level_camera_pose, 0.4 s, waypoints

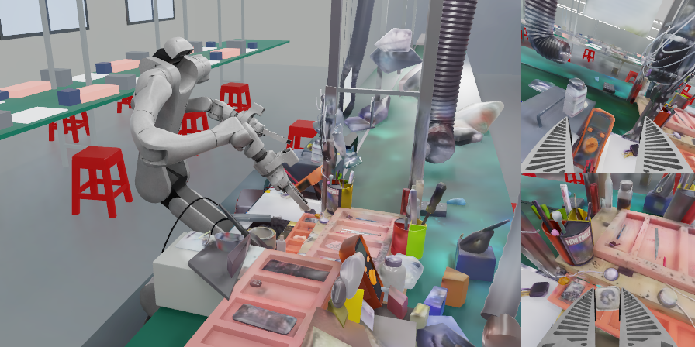R 157 726 1667, 64 77 4, 5 1 -100, 41. L 112 617 2093, 89 35 -29, -18 -31 -93, 119. Camera 859, 0 34 94, 100 0 0
R539682667564577504505501400041 L528654773589535471482469407119

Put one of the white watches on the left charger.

R540681665564577503504500400034
